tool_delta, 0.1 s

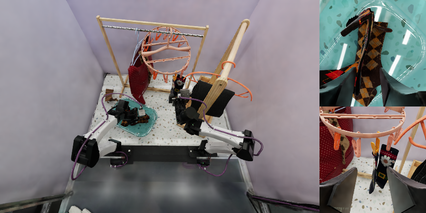R 104 594 439, -8 -16 98, 100 -3 7, 52. L -177 883 396, 54 79 29, 28 16 -95, 42. Camera 973, 1 87 49, 100 -1 0

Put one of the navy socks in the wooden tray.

R500500500500500500499 L501496493502499491501
